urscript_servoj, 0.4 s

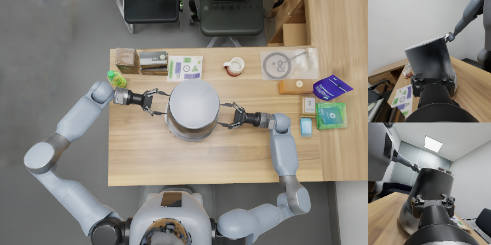R joints -40 35 2 74 62 32 -81, 452 -202 967, 13 99 9, 94 -15 29, 82. L joints 152 42 -100 -76 -66 -29 59, 494 31 961, -11 -94 -33, -94 21 -28, 83. Camera 284 -42 2089, 11 0 -99, 0 -100 0
servoj([-0.7006, 0.6110, 0.0322, 1.2855, 1.0906, 0.5513, -1.4079]) # right
rq_move(52) # right
servoj([2.6495, 0.7412, -1.7411, -1.3328, -1.1529, -0.5018, 1.0278]) # left
rq_move(49) # left

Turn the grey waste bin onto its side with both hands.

servoj([-0.6954, 0.6118, 0.0336, 1.3040, 1.0968, 0.5457, -1.4053]) # right
rq_move(61) # right
servoj([2.6456, 0.7480, -1.7516, -1.3420, -1.1741, -0.5037, 1.0389]) # left
rq_move(62) # left
